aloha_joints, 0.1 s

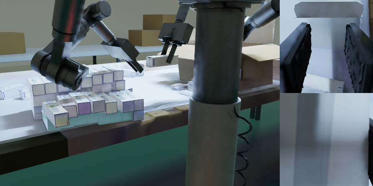R joints 154 -72 -127 -89 74 110 -36, 436 -154 197, -1 42 -91, 100 2 0, 43. L joints -116 -87 144 -108 -45 77 23, 433 1 169, 1 -71 -70, -100 -1 0, 23. Camera -590 691 370, 80 -55 -24, -56 -83 0
[-2.031, -1.514, 2.507, -1.880, -0.780, 1.351, 0.406, 0.24, 2.680, -1.251, -2.208, -1.547, 1.294, 1.917, -0.633, 0.46]

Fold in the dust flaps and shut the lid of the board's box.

[-2.049, -1.542, 2.517, -1.871, -0.773, 1.362, 0.378, 0.24, 2.679, -1.253, -2.205, -1.547, 1.297, 1.912, -0.637, 0.43]
